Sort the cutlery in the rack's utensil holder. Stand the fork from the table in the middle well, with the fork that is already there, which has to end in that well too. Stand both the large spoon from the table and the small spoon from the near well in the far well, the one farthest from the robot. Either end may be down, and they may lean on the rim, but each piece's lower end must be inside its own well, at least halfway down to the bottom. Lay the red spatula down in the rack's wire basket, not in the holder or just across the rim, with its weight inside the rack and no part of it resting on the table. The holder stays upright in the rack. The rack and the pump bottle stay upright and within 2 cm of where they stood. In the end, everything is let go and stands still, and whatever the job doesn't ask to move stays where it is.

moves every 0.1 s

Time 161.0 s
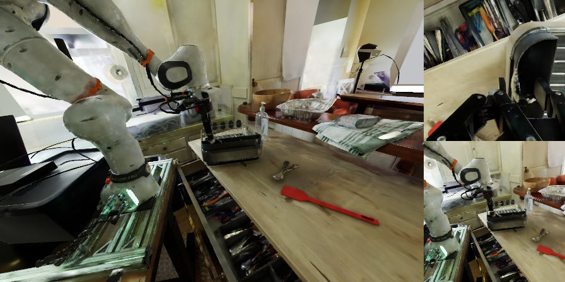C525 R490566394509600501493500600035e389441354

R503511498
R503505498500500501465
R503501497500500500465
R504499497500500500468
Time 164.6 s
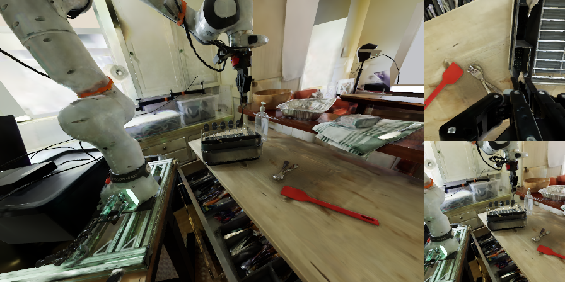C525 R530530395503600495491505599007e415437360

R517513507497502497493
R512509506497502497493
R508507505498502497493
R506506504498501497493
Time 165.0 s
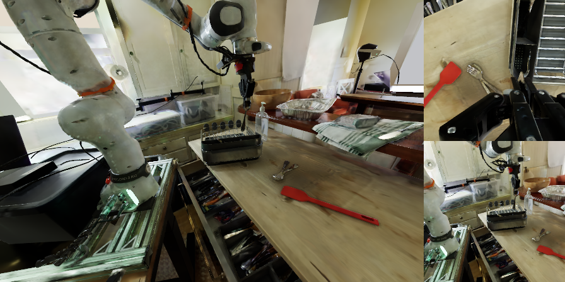C525 R532534396502600495491505599007e420437361

R505507503498501497493
R504507503498501496493
R503509503498501496493
R502507502498501496493
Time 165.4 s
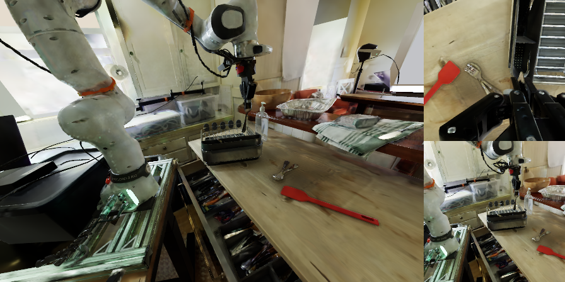C525 R533536396503600495491505599007e421438361

R500505502497502497493
R500502502497502497493
R500500502498502497493
R500499502498501497493
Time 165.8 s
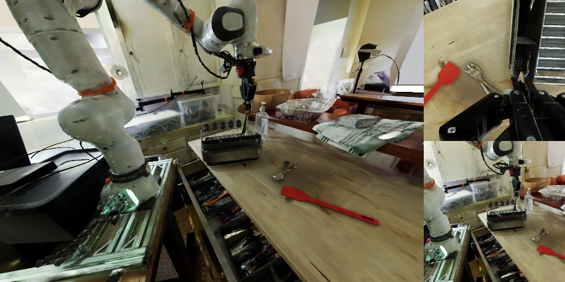C525 R533537396503600495491505599007e422438361

R501499502498501497493
R500500502498501497493
R499500501499501498493
hold
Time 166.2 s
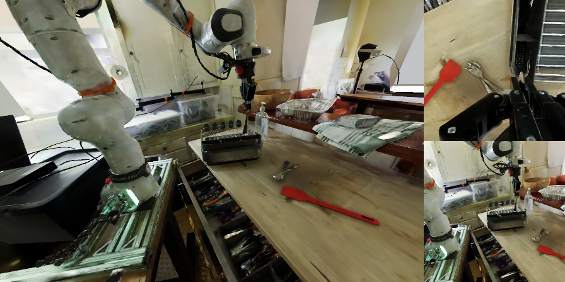C525 R534538397505600493492507599007e422438361

R498499499
R498498499
R498498499
R499498499
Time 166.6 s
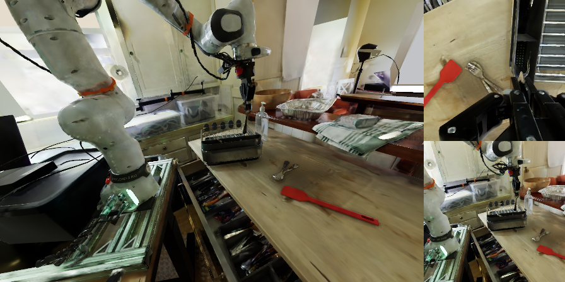C525 R534537397505600493492507599007e421438361

hold
hold
hold
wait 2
R501512499
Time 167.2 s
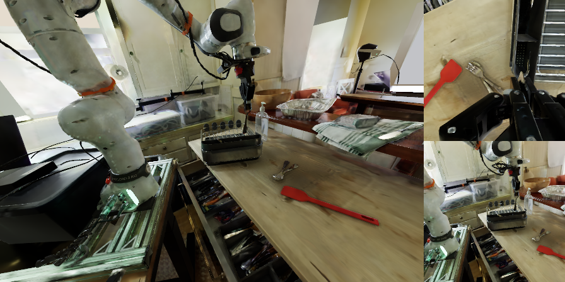C525 R533537396505600493492507599007e421437361

R501523499502500500493
R502537499503500500493
R502546500503500501493
R502543502503499501493
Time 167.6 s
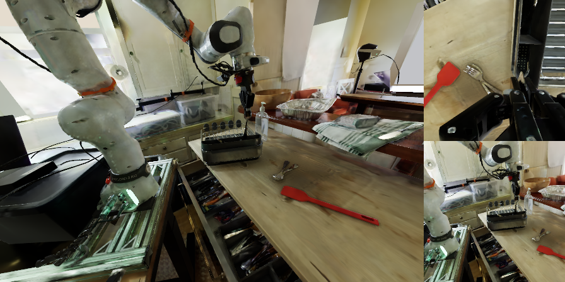C525 R533546395506600495493506600007e423438361

R503540504
R504535504
R504530504
R504526503
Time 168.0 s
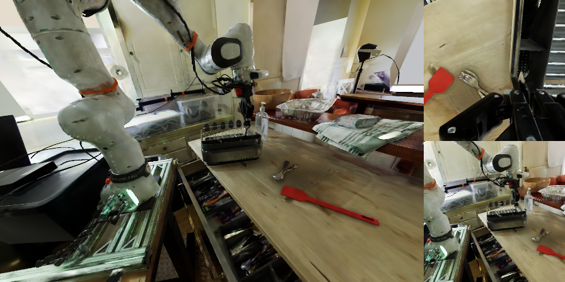C525 R533556396506600496492504600007e427438361

R504521503
R504518502
R504516502
R504515502
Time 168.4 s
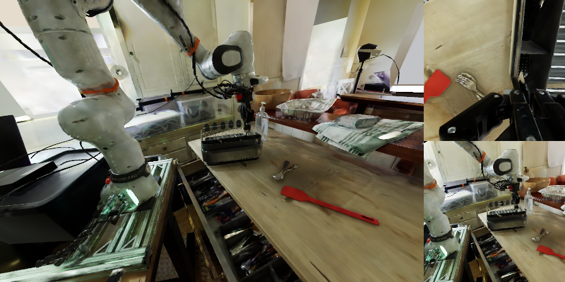C525 R533560396506600497491504600007e430439362

R504514502
R504514502
R504514502
R504512502
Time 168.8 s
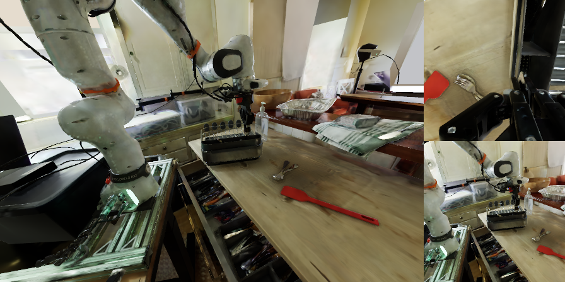C525 R533563396506600497491504600007e431439362

R503509502
R503506502500501501522
R503505501500501501522
R503504501500501501521
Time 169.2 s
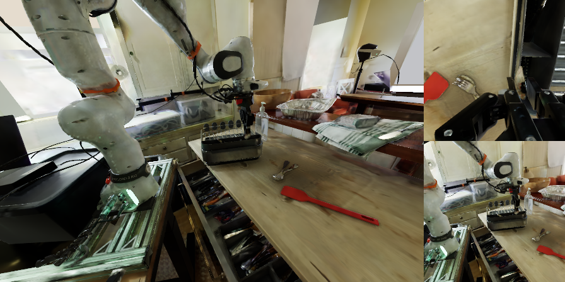C525 R533564396506600497492504600021e432439362

R503504501500501501512
R504504501
R504503501
R504502502
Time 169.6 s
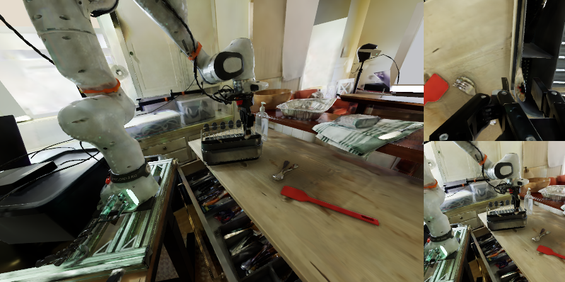C525 R533565396505600497492504600029e433439362

R504500502
R502499501
hold
hold
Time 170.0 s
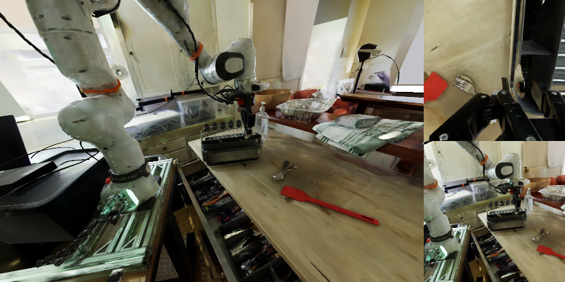C525 R534565397505600497493504600029e434440362

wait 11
R499486500
R499473501500499500500
R514475501500491501500
R528481501500484502500
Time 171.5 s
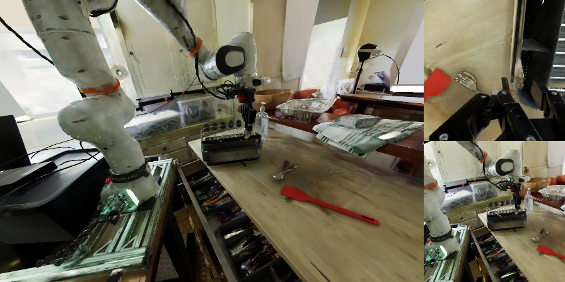C525 R535560396505600496489505599029e433440362

R537501501500480503500
R543519500500479504500
R543532501500480505500
R545539501500480505500
